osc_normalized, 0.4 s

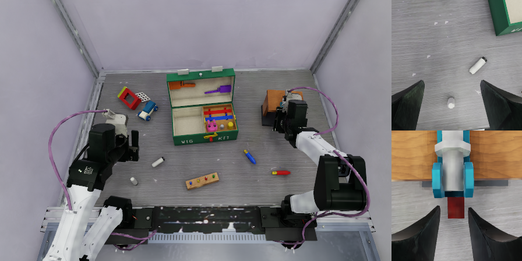R 369 -323 87, 75 -8 -65, -11 -99 0, 35. L 207 275 212, 76 -7 -64, -9 -100 -1, 71. Camera -159 17 955, 50 2 -87, 0 -100 -2

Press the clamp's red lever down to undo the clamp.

[-0.002, 0.001, -0.004, -0.001, 0.002, 0.011, 0.38, 0.000, 0.000, 0.000, 0.000, 0.000, 0.000, -0.63]
